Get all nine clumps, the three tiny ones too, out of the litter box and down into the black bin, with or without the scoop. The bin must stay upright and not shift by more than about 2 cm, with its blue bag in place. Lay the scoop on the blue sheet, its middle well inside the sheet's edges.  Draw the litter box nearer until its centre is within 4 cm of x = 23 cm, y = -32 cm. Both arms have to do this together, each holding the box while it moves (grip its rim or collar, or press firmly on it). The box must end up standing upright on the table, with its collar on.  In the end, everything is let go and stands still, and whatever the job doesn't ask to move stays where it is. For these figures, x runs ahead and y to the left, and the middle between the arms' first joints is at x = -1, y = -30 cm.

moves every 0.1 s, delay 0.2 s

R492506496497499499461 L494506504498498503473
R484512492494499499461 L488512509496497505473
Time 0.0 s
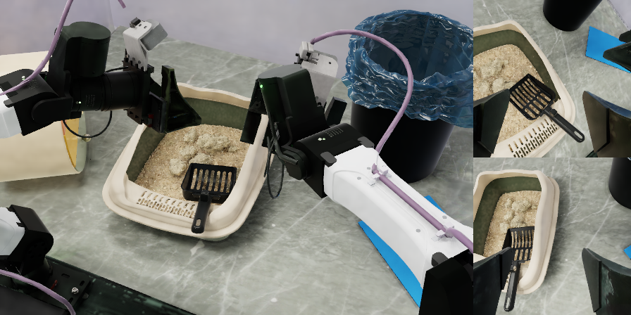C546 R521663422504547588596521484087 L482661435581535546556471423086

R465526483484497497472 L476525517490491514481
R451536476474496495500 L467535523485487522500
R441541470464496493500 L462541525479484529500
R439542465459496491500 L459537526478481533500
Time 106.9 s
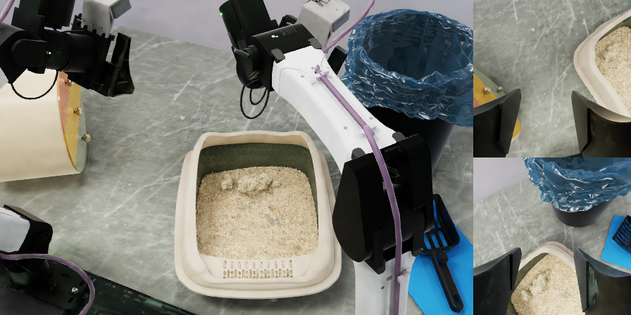C546 R531661443562547562567509426067 L452659451549560563580498440060

R458565496497512522500
R457566496497510523500
R456569495497509523500
R460565492496507520500
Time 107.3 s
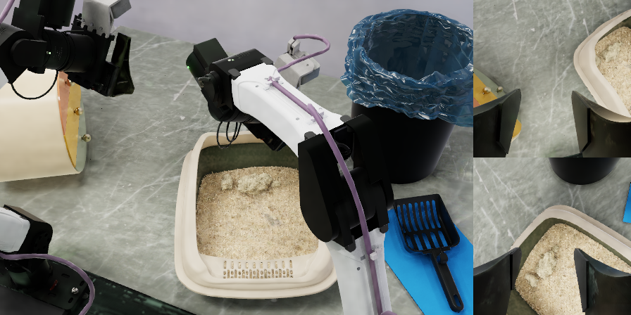C546 R520684442560560553556515419067 L452659451549560563580498440060

R463562490496506517500
R471548491497504513500
R477536491498503511500
R486520493498502507500
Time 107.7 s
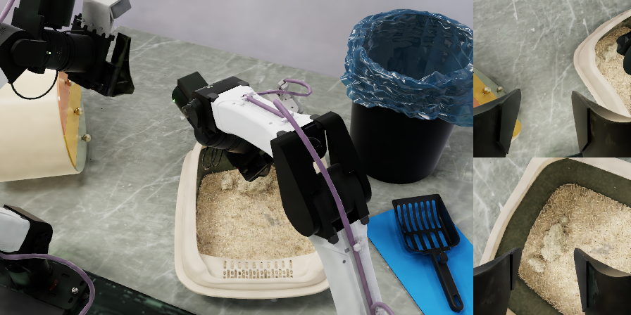C546 R510702441553570547549520415067 L452659451549560563580498440060

R492509495499502505500
R495504495498501503500
R497503494
R498503493497500501500
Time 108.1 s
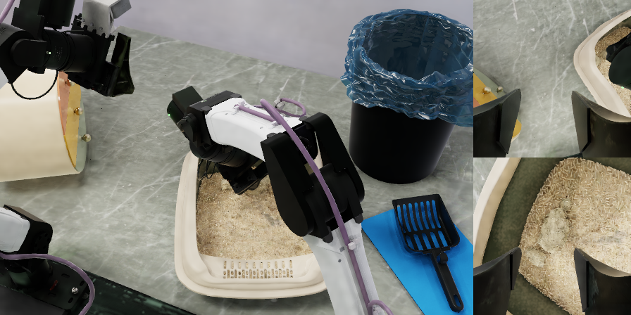C546 R507707441550573547546524414067 L452659451549560563580498440060

R499503493497500500500
R499503493
R500502494
R500502495
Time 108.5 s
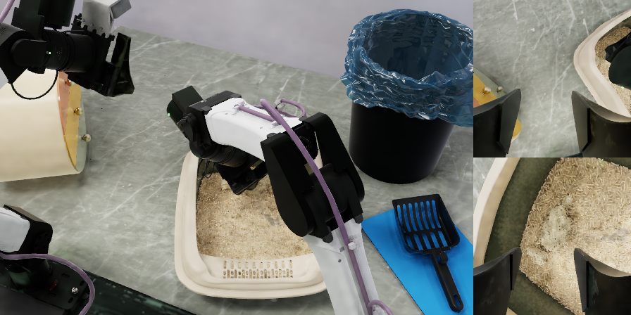C546 R506707440549574547545525414067 L452659451549560563580498440060

R502501497
R502501498
hold
hold
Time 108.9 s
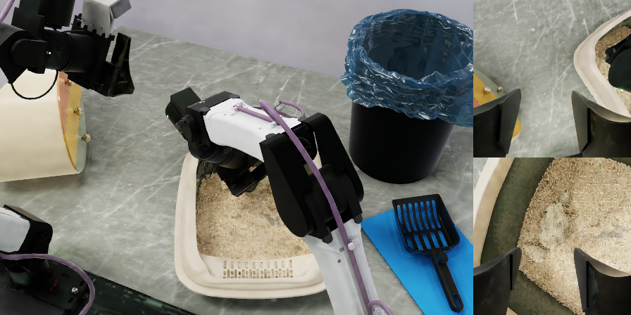C546 R506707439549574546545523414067 L452659451549560563580498440060

hold
R503505503500503500505
R507510504500505500505
R512519508500508500500
R516524512501510500500
